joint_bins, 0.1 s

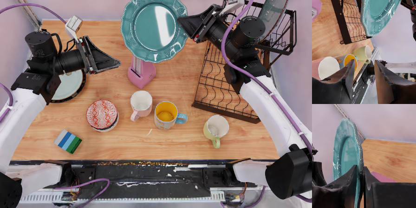R joints 15 83 69 19 -27 38, 419 -101 368, 75 65 7, 57 -59 -57, 7. L joints -9 76 61 -2 53 -46, 319 102 296, 44 -88 -18, -38 -36 85, 31. Camera -28 -12 819, 37 -2 -93, -1 -100 2

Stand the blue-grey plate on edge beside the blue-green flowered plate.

130 130 141 116 151 112 0 111 130 132 107 103 140 90
